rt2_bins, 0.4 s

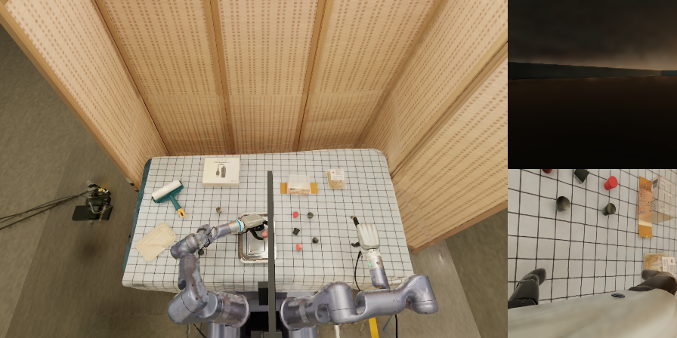R 333 -389 176, 42 37 -83, 88 4 47, 104, tips -7 68 140, -12 157 139, -25 79 102, -36 78 79, -53 79 71. L 355 -5 21, -63 -73 -27, 76 -65 -1, 41, tips 35 90 118, 61 124 135, 54 76 86, 61 79 67, 72 81 52. Camera -83 13 1416, 50 3 -86, 3 -100 -2

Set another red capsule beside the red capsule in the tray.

0 128 128 128 128 128 128 0 128 128 128 128 128 128 128 128 128 128 128 128 128 128 128 129 128 128 128 128 128 133 128 128 128 128 128 128 128 128 128 128 128 128 128 128 128
